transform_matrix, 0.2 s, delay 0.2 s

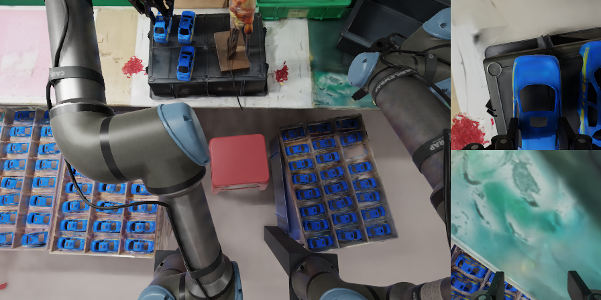R 639 -416 48, 0 0 -100, 62 -79 0, 64. L 846 295 146, 0 0 -100, -10 -99 0, 42. Camera 292 58 758, 18 2 -98, 1 -100 -2
right matrix: 0.786 0.619 -0.004 0.639 0.619 -0.786 -0.002 -0.416 -0.004 -0.001 -1.000 0.048; gripper: 0.064
left matrix: 0.995 -0.104 -0.003 0.846 -0.104 -0.995 0.000 0.295 -0.003 0.000 -1.000 0.146; gripper: 0.042

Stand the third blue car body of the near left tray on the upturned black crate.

right matrix: 0.774 0.633 -0.004 0.629 0.633 -0.774 -0.002 -0.449 -0.004 -0.001 -1.000 0.049
left matrix: 0.994 -0.106 -0.004 0.846 -0.106 -0.994 0.000 0.294 -0.004 0.000 -1.000 0.138; gripper: 0.056
